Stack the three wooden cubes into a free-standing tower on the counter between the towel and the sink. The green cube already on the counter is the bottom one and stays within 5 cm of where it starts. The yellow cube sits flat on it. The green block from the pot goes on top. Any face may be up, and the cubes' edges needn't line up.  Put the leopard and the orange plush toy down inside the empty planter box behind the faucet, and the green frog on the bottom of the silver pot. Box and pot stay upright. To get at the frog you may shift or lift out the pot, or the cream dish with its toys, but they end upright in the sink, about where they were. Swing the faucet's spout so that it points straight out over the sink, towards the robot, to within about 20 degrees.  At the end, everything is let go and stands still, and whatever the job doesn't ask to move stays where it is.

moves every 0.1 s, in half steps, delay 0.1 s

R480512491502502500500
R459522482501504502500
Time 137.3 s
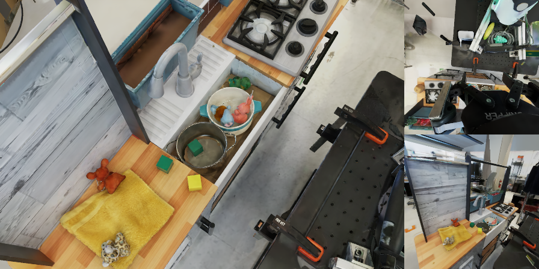C569 R580607316517598487454496411090e639496237

R435536470503506503500
R419544462503508505500
R413550461503508505500
R435538472501508502500
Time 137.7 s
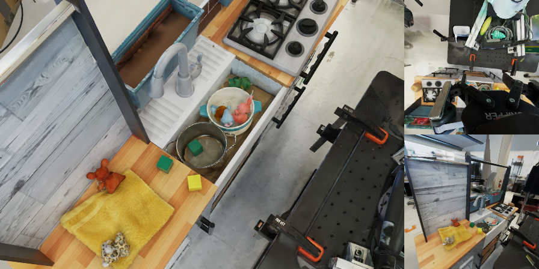C569 R571612312515598489452497412090e636495239

R437538473501508502500
R431538471503510505500
R420542467503510505500
R435534470503508505500
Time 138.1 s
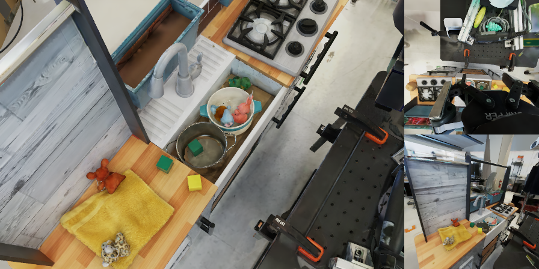C569 R562617308513599489450498414090e631494242

R433538470501508504500
R429540469501510504500
R420544467503512505500
R435536472501510502500
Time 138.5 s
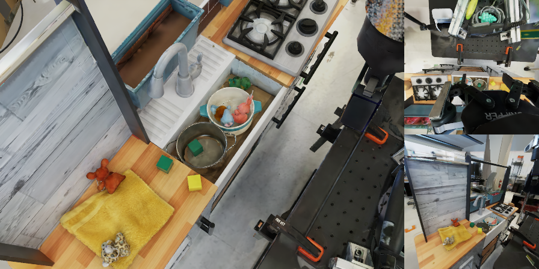C569 R554622304512599490448498415090e626494245

R431536471501508502500
R424536472501510504500
R413540469503510505500
R428532475501508504500
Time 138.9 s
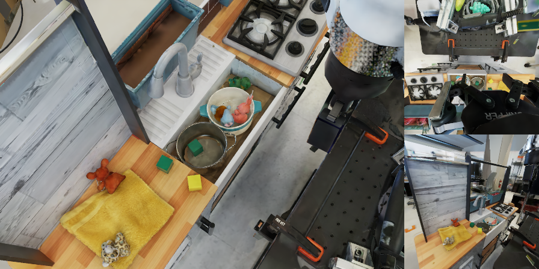C569 R545628300510599492445498416090e620494248

R426536474501508502500
R420538473501510504500
R411542469501510504500
R426536474500508502500
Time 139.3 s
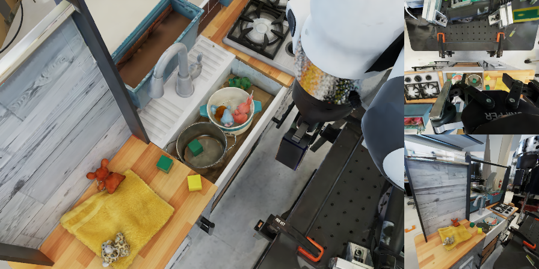C569 R534633295508599493442499418090e611495252

R424538472500510502500
R420540473501510504500
R411544469501512504500
R428536473501508504500
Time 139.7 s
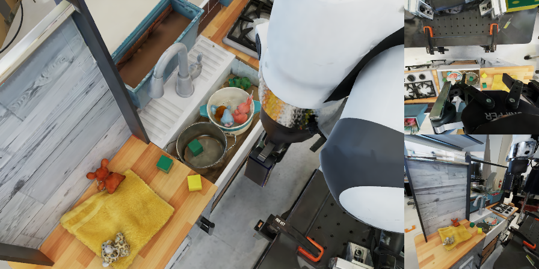C569 R525639291506600494440499420090e603497255

R424540472501508502500
R423542471501510504500
R413546469501510504500
R430538475501508502500
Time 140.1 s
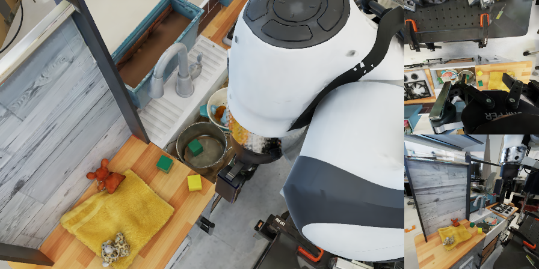C569 R515644286504600495437498422090e595500257

R428542475501508502500
R424546476503508503500
R414550473505508503500
R429542477504506501500
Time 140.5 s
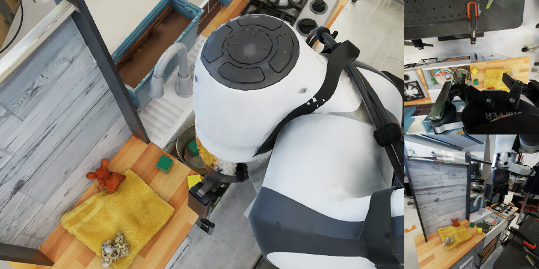C569 R507649282502600495435498424090e588503259

R427546477504506501500
R423548478503508503500
R415552476505508503500
R431544479503508503500
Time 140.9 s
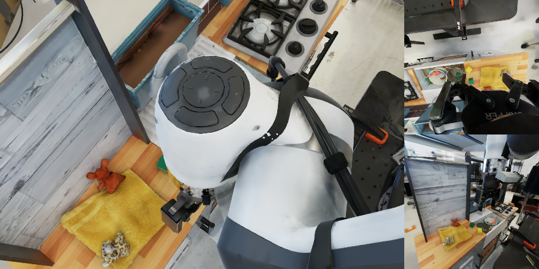C569 R498655278501600496433498426090e580508259

R429548479505508503500
R427550481505508503500
R417554478505508503500
R432546484506506501500
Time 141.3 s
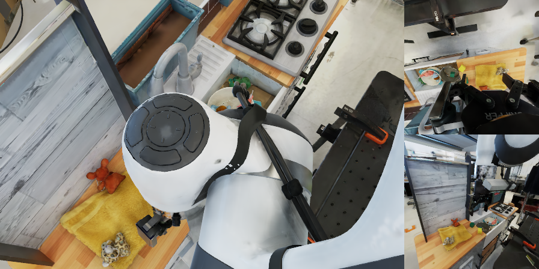C569 R489661273499600497431497428090e572513259

R428550483506506501500
R426552482505508503500
R417558478507508504500
R431548486505506503500
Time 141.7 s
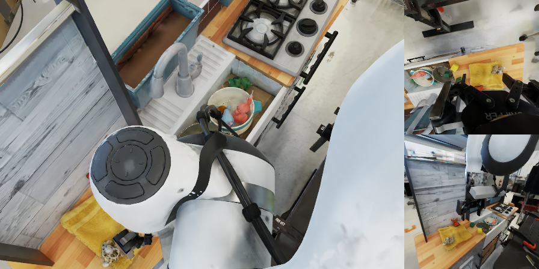C569 R480667269498600498429497430090e564520258

R430552483505506503500
R426554482505508503500
R416558480507508504500
R432548484507506504500
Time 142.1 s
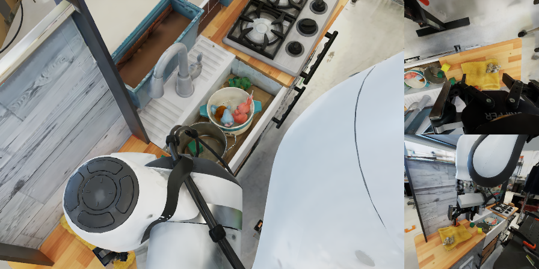C569 R471673265496600499427497432090e558527256

R432550484508506502500
R437548487506506501500
R439544490506506501500
R445540491506506501500
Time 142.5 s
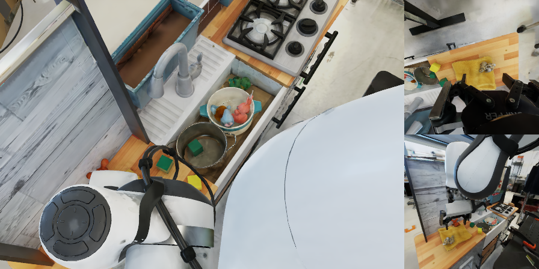C569 R462680261494600501425496434090e552536253

R454536493506506499500
R466526496504504499500
R474522498
R478518499
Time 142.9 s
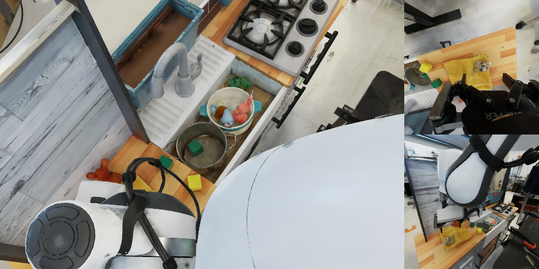C569 R457683260493600502424496435090e549541251

R480516499505504497500
R480516497505504497500
R482518496505504497500
R482518496505504497500
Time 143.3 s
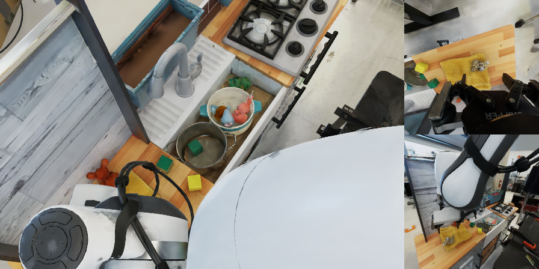C569 R454685259492600502423495436090e548544251

R488516499505502497500
R491512502503502497500
R495508505
R497506505503502495500
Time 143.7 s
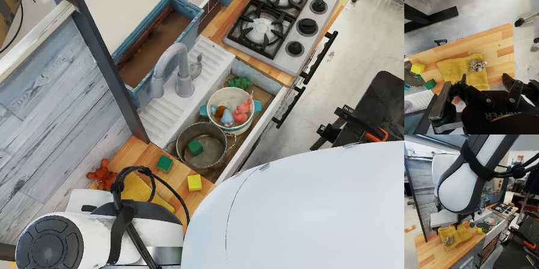C569 R453686258491600503423495436090e547546250

R499504506503502495500
R499504504
R499504504
R500504502
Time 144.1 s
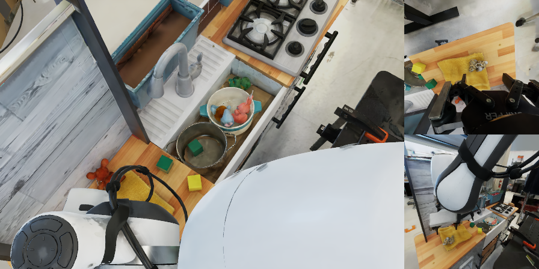C569 R453686258493600503423497437090e547546250

hold
hold
hold
hold
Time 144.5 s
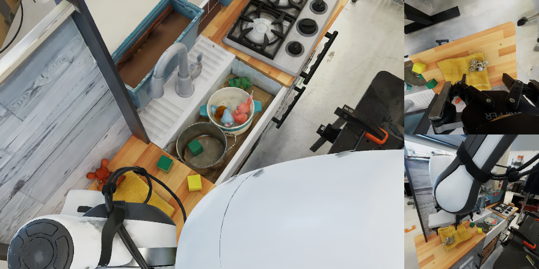C569 R452687259494600504423498437090e546547249

hold
R501522504
R501544506500502500500
R498568510
R493584511500504502500
R487588509
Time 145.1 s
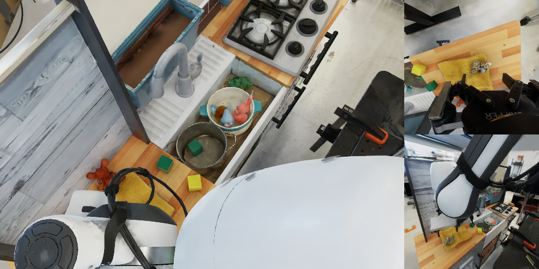C569 R454692260496600505422500437090e545551249

R482586506499502506500
R479576503498502508500
R477568503498502508500
R481546502498502508500
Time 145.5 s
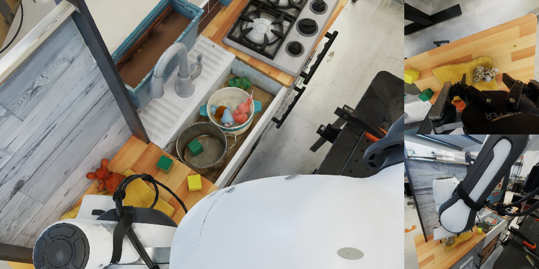C569 R454704260496600505422500438090e543560249

R485526503496500507500
R485510501497500505500
R487502501497500505500
R487500501497500505500
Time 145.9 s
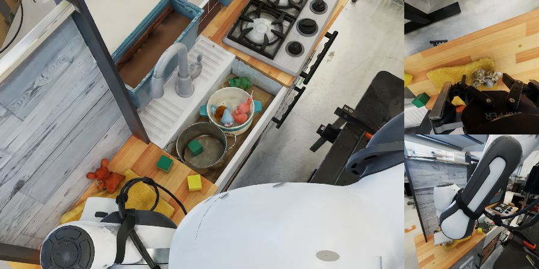C569 R453709261496600505421500438090e542565250

R492500500
R494502501497500505460
R496502501497500503460
R498502500497500503460
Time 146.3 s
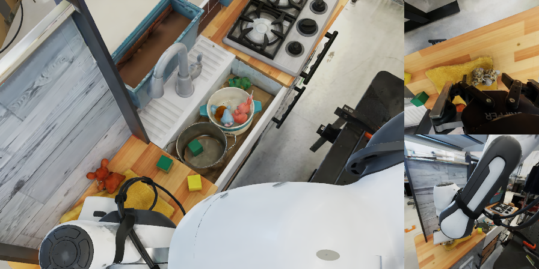C569 R452708261495600505421499438082e542565250

R499502498498500501460
R499500494498500501460
R501500494498500501460
R501500494498500500460
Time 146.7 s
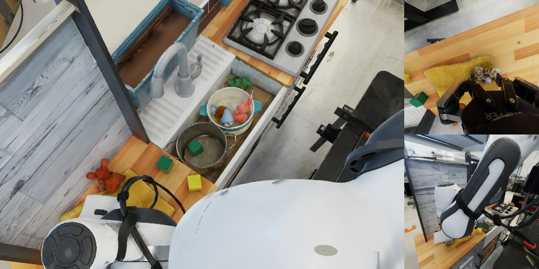C569 R452709261493600505421498439055e542565250

R503500497498500500460
R504500499498500500460
hold
hold
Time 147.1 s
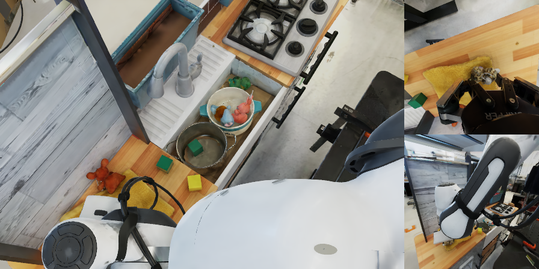C569 R452709261493600504421497439055e542565250

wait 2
R504474501504498501490
R504450501505496503490
R509406513509490506490
R517366523513488507490
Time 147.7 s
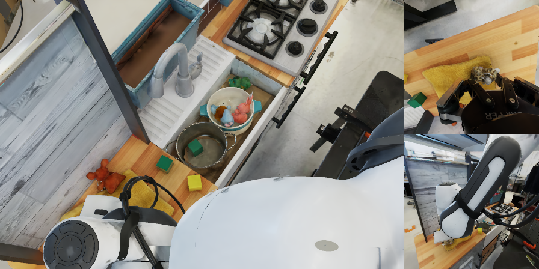C569 R451706261491599504422495438055e543561250

R536348550517486508490
R555344573519484507490
R557386561516488504490
R563414562514490503490
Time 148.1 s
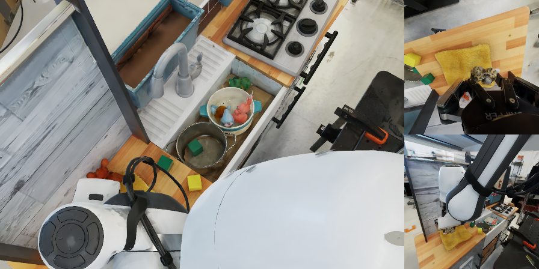C569 R452688269485598509426495432054e546548250

R562434560512490503490
R562438568511490505490
R549448555510492502490
R548444559509492504490
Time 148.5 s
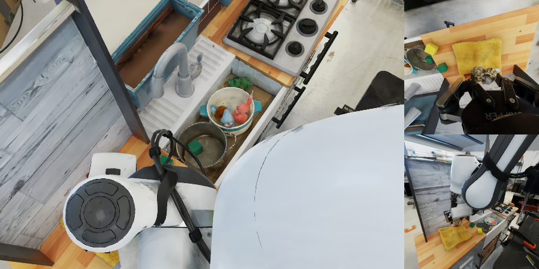C569 R459681278483598513429497430054e550539252

R545440560509490504490
R549434569509490504490
R542444555507492504490
R542440557507492504490
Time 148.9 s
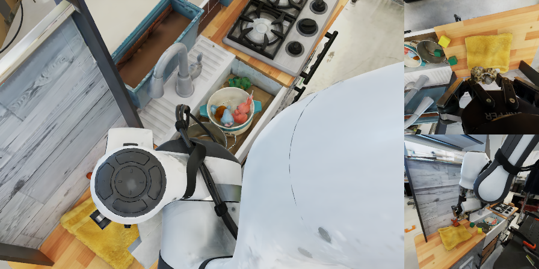C569 R464677286480597515431497427054e553534254

R543440560509490504490
R546436566511490505490
R539444552509492504490
R540442555507492504490
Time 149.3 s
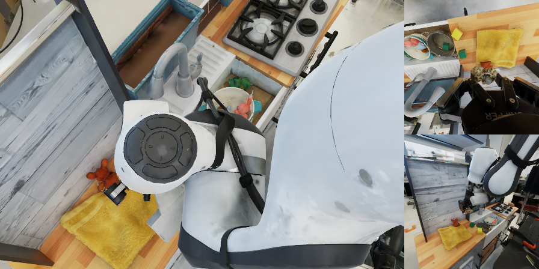C569 R470670297477595519434499425054e558528258

R542440557507490506490
R545436568509488506490
R538444556507492504490
R536444558509492504490
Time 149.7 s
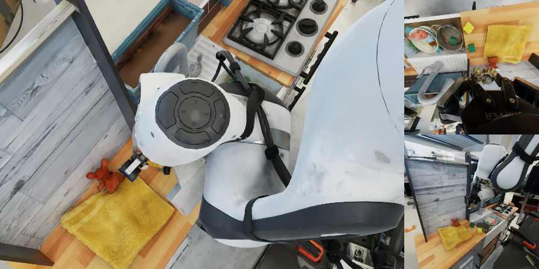C569 R474665305474594520437499423054e561524261

R533442559509490506490
R533440569511488507490
R528450556509490506490
R524450563509490506490
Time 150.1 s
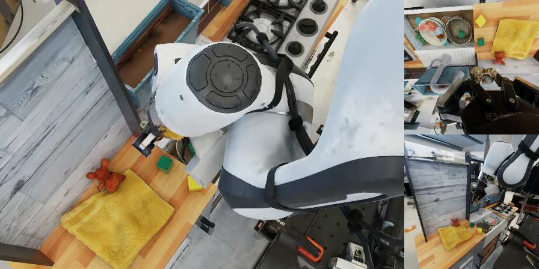C569 R478660314470593523439500420054e565521265

R517450568509490506490
R515446577509490506490
R510454560507492506490
R497456565507494506490
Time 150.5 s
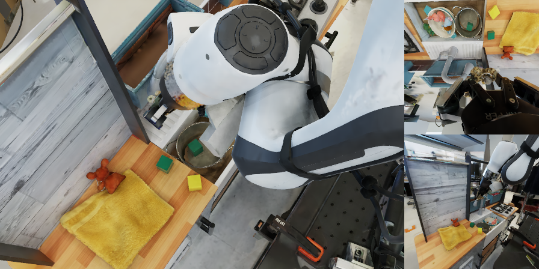C569 R482654327466591526442502418054e569519270

R484460568507496506490
R473460580506496508490
R474468568507496506490
R464476574507496506490
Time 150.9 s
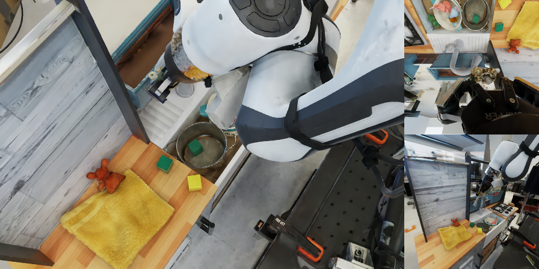C569 R481650335463589527443501418054e572519275

R453486577507498506490
R439492584507498506490
R447498570507498504490
R444516571
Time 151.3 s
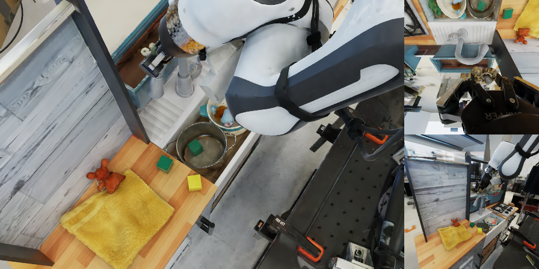C569 R477647345460587529443501418054e573521280

R442532572
R445534567
R451554560497498493490
R455572549493498486490
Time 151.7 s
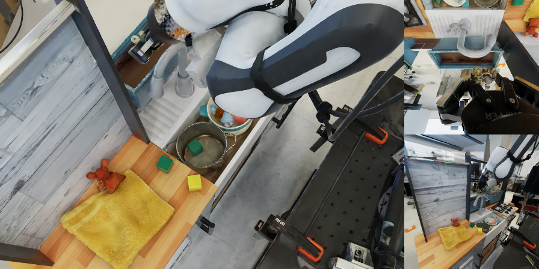C569 R472651353459586530443502418054e570528285

R463560534493498488490
R464568529491500487490
R468574523491500486490
R473562520493500488490
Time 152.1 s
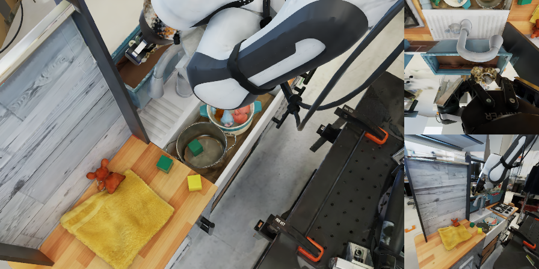C569 R469662357465590525444501417054e568537291

R473562520493500488490
R475556519493500488490
R477552519495500488490
R479544520494500490490
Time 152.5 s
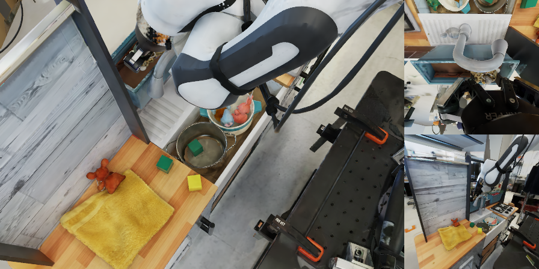C569 R468670357469592522444501417054e566544294

R481532518496500493490
R482528516497500493490
R484522515497500493490
R485522513497500493490
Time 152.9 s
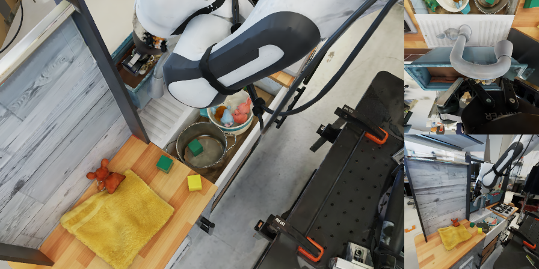C569 R466676358472594520444501417054e564549296

R485520511497500493490
R487520511497500493490
R487520511497500493490
R489516512
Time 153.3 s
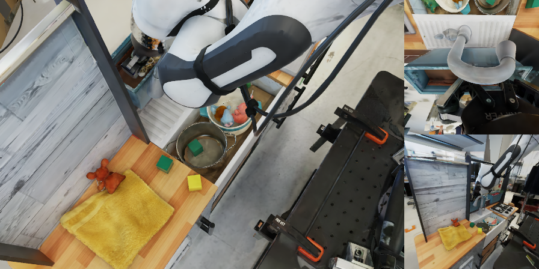C569 R466678359473595519445501417054e564552296

R489510510
R489504510
R492500508
R492500508
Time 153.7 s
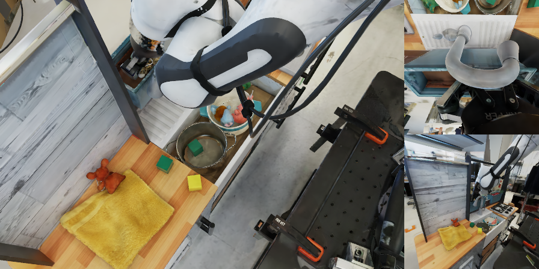C569 R465680359474595518445501417054e563554297

R492500508
R492500506
R495500505
hold
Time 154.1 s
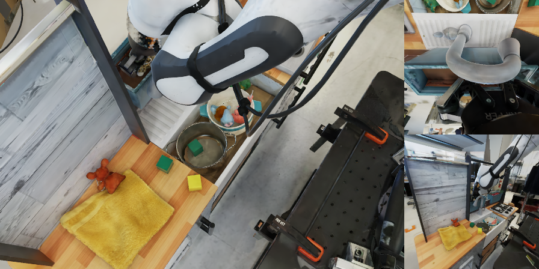C569 R465680360475595518445501417054e563555297

hold
hold
hold
hold
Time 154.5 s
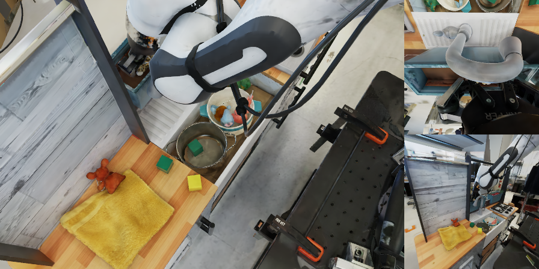C569 R464680360475595518445501417054e563556297

hold
R500498498500500500516
R500498498500500500516
R500498498500500500516
R500498498500500500511
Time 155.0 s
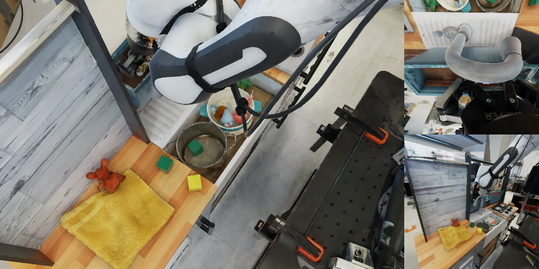C569 R464680360475595518445501417064e563556297

hold
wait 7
R507476497503502503500
R514456493506502508500
R524416487511502515500
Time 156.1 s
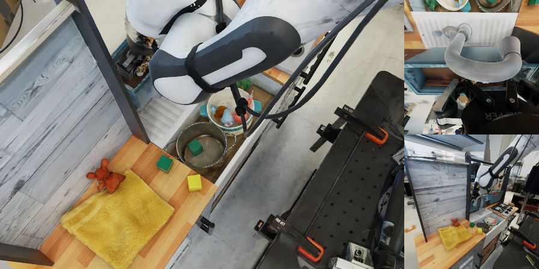C569 R464679360475595518445501417070e563554296

R536386478514502518500
R554368463517502523500
R570360449519502523500
R585390428511502515500
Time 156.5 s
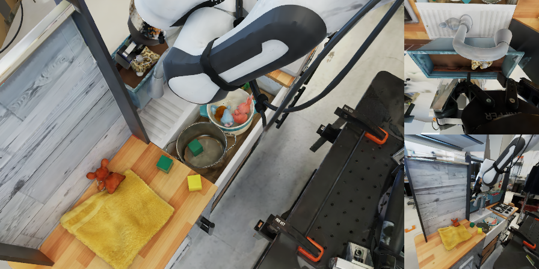C569 R465662360463589527445502416070e566541292

R595422412503504505500
R594448407496502499500
R589472404495502495500
R582488404495502495500
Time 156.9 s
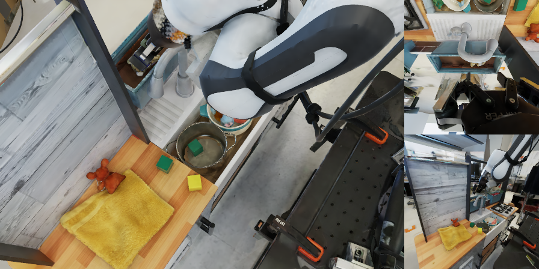C569 R474654351462588528444503417070e570528285

R574498405495502495500
R550512401495500497500
R528520398495500497500
R511526402
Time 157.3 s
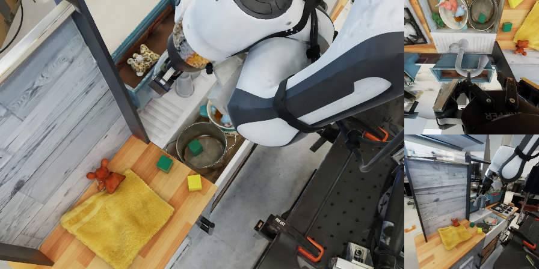C569 R483655338466591526445503417070e571522278

R491532407
R475536414
R463542421501502506500
R451550431500502508500
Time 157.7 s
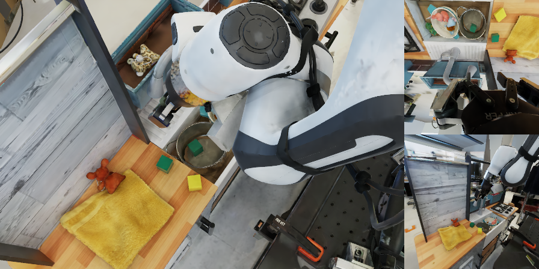C569 R482660325468591524445503416070e567521271

R445556436500502508500
R438558442500502508500
R430558448502502509506
R423560451502502509506
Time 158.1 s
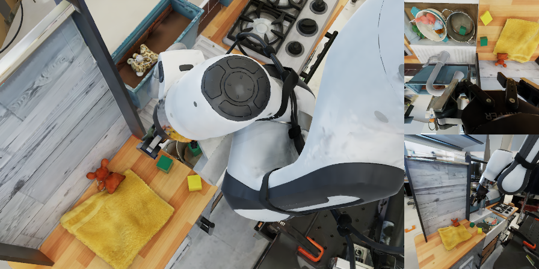C569 R476666314466591524445502416071e561526264

R421560450503502507500
R419562450503502507500
R419562452502502509500
R421564452502502509500
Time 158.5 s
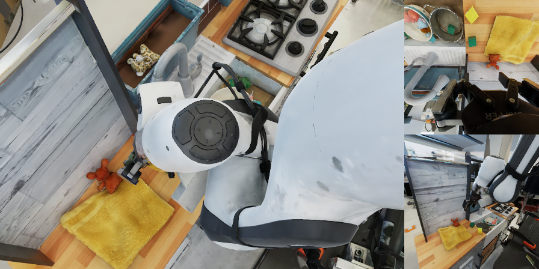C569 R467673305465591524445501416076e554534258

R439550469503502507500
R444548476503502507500
R449546482503502505500
R451544482
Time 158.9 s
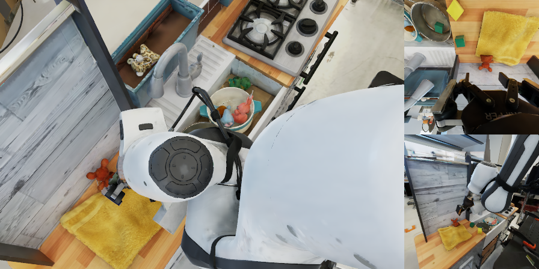C569 R460680299464590525445501416076e549541252

R455542481
R461540483
R470534489
R475530494
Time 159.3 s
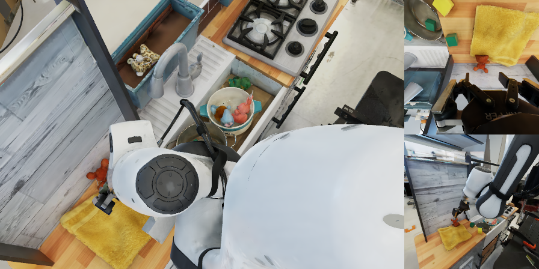C569 R455684296462589525445501416076e546547250

R478530499
R480530499
R480530499
R482532498
